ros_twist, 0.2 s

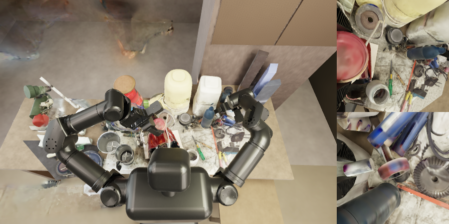R 545 -343 90, 19 35 -92, -43 87 24, 24. L 330 48 328, 21 -48 -85, -92 -39 -1, 77. Camera -88 2 1229, 49 0 -87, -1 -100 0

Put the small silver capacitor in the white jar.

right_twist: {linear: {x: 0.001, y: -0.009, z: 0.050}, angular: {x: 0.03, y: -0.04, z: 0.08}}
right_gripper: {position: 0.008}
left_twist: {linear: {x: 0.000, y: 0.000, z: 0.000}, angular: {x: 0.00, y: 0.00, z: 0.00}}
left_gripper: {position: 0.060}
